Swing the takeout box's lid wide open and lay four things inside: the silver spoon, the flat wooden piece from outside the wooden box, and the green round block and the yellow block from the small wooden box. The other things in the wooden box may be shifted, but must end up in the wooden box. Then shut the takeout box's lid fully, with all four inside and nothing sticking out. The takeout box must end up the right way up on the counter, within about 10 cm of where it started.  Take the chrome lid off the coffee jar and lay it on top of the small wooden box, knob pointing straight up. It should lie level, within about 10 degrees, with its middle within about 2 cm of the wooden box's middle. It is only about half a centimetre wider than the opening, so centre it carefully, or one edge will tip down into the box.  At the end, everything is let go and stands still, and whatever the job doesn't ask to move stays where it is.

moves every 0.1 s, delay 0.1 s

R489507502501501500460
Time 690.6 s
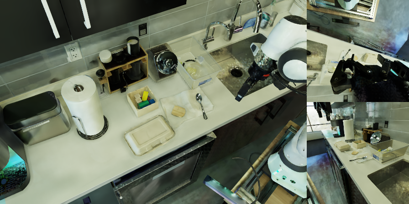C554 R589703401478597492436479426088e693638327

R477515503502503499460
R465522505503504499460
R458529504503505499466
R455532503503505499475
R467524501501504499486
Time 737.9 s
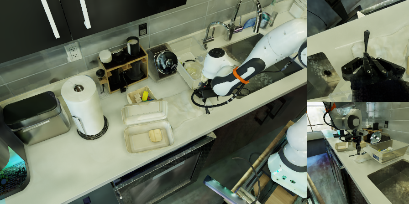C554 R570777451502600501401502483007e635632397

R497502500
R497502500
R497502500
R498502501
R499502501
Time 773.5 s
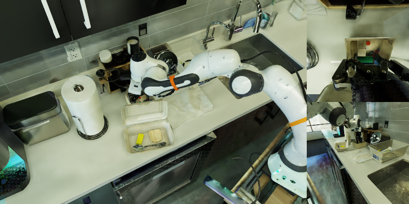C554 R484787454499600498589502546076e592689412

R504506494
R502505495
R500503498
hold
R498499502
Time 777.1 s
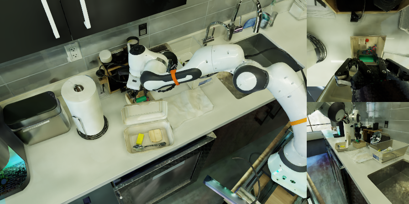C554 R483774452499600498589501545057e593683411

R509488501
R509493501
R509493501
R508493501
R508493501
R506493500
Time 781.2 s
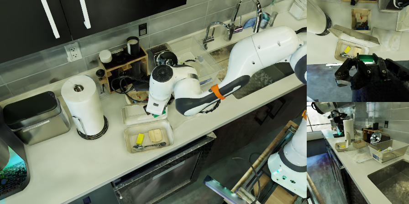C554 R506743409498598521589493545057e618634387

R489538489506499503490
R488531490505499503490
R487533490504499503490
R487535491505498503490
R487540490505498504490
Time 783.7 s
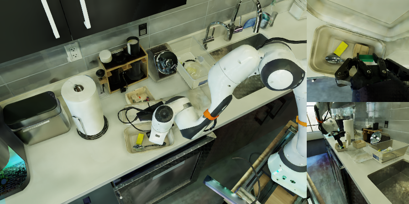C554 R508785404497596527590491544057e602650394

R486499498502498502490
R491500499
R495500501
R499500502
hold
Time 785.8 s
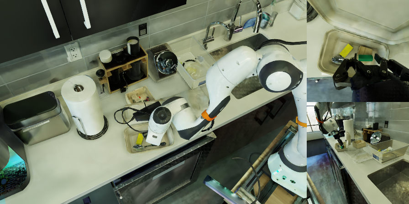C554 R503783404493595529589493545071e601650393

R501431503498503498500
R498424507497504497500
R494422510496505497500
R489423512495505497500
R486426516494506498500
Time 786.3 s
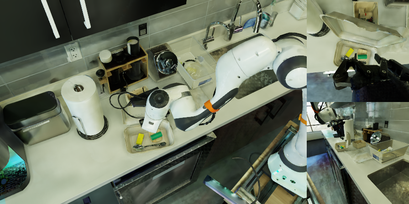C554 R500757406495596529592493540071e609641389

R484430519493506498500
R486447527493505499500
R487464534493505500500
R489478539493504500500
R492490528493502499500
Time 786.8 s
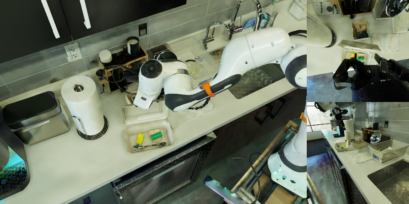C554 R496734417497596527595495531071e613638388

R491499529493502500500
R491505532493503500500
R491508539492504501500
R492507530493502501500
R493520523493502501500
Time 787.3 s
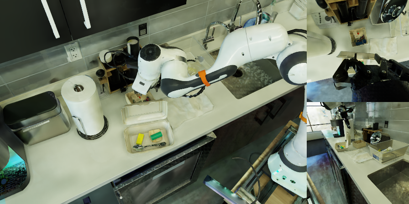C554 R495732431497597525597497526071e612640392

R495533515493503500500
R495544512492503501500
R493536508493503502500e488515510
R495538502494503503500e489513507
R497540494495504502500
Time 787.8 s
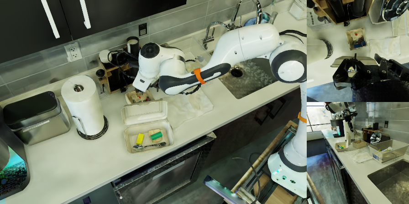C554 R496743437498598520597497522071e610645397

R498538488495504502500
R501529474496503502500
R503518463497502502500
R504508465498502502500
R507501460
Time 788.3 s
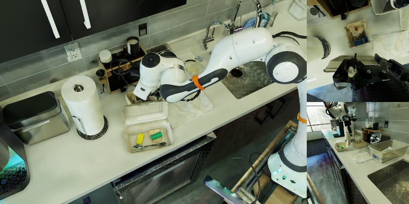C554 R497754431498599517598499520071e608646398

R510497457
R510496463
R511501460
R511506458
R510507464
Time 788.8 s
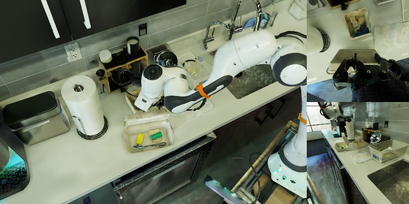C554 R499754418498598517598499519071e609643393

R510513463
R509517463
R507516469
R506520472
R504520477
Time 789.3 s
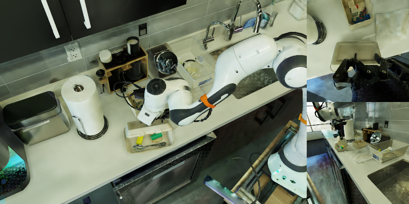C554 R502760404498599516598499519071e609641390

R503521480
R500516487
R498516491
R496516493
R496517494
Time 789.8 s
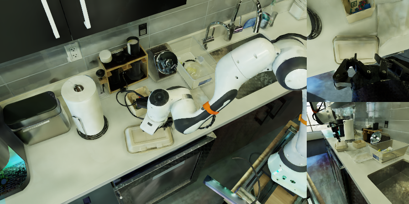C554 R504766398498599516598499519071e608641389

R495515495
R495513495
R494512496
R494512496
R494513496
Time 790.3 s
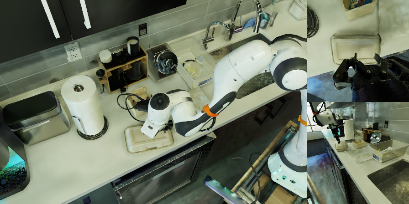C554 R505770396498599516598499518071e606643389

R494514496
R494511496
R494508497
R494506498
R494504499
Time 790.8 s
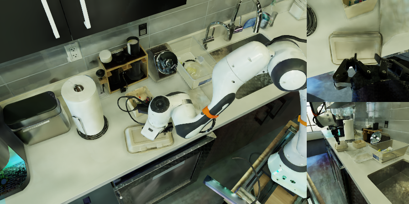C554 R505772395498599516598499518071e605644389

R494504499
R495504499
R496503499
R497502500
R497500501
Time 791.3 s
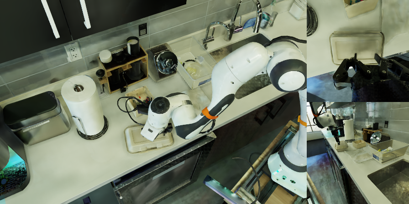C554 R504774395497599516598500518071e605644389

R498499501
R498499501
hold
hold
R500487502
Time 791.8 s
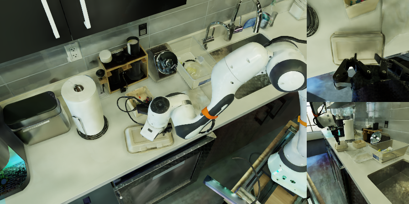C554 R504773395496599516598501518071e605644389

R501474503
R506470517504498501500
R513469529507497501500
R520472538509495500500
R526477545511495500500
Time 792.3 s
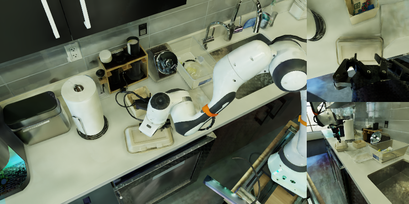C554 R501767400493598520598504519071e607642388

R528481547511494501500
R528483547511494502500
R523487532508495502500
R523487532508495502500
R523486534509495502500
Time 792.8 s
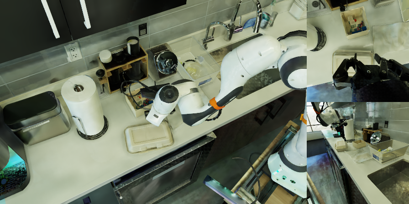C554 R506762416489594532597503523071e612638388

R524484540510495503500
R521487530508497502500
R522487530508497502500
R522486532509497503500
R523485538510497504500
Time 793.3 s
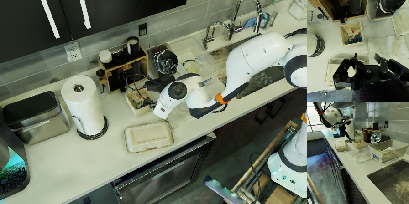C554 R510759430484589542595503530071e615636388

R521488529507498503500
R521487530507498503500
R521486532508497503500
R522485538509497503500
R520488528507498502500
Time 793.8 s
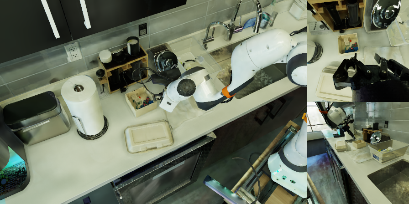C554 R514755443479583552594503534071e618634388

R520488529507498503500
R520487531508497503500
R521485537509497504500
R519488528506498503500
R518487530507498503500
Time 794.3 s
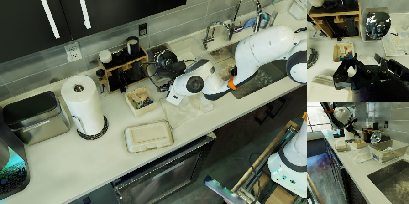C554 R518752457473576559592502539071e620634390

R517485533508498503500
R516483539510497504500
R513486530507498504500
R513487530506498504500
R511488529506498504500
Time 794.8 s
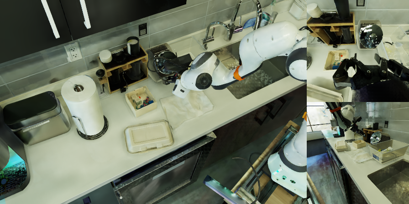C554 R523749470468568566590501543071e622634391

R510488529507498504500
R510490528506499503500
R508493522504499502500
R505494518503499502500
R504496515502499502500
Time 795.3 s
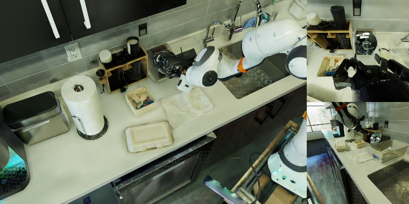C554 R527745479464561571589500545071e624634393

R503497514502500502500
R504498513
R503498513502500502500
R504497513
R504497513502500502500
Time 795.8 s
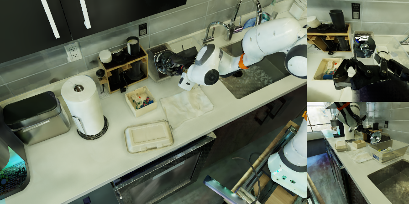C554 R528744483463558572589499546071e624634394

R503498510
R502499507
R502499504
R501499503
R502499503
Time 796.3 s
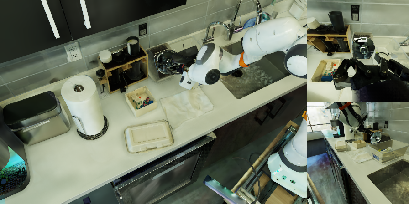C554 R528743485462557573588499547071e624635395

R501499503
R501499502
hold
hold
hold
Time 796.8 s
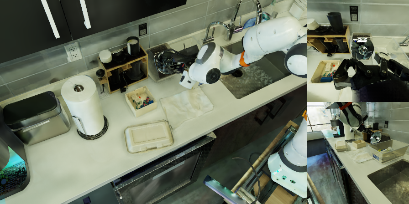C554 R529743486462557573589500546071e625635395

hold
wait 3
R495506507
R491511513
R491511513
R490512515
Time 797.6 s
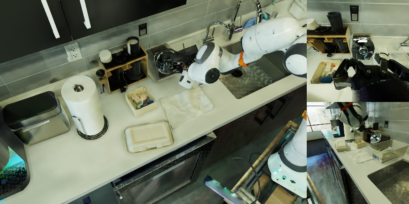C554 R528744487462557573589500546071e624636397

R490512515
R492508512
R493508511
R493507510
R494506509
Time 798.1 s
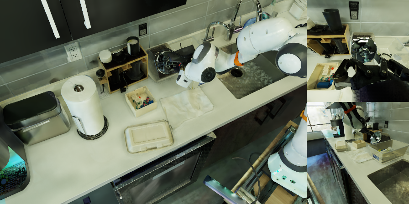C554 R525748491462557573589501546071e621640401

R495504507
R496504507
R496505507
R496505508
R496506507
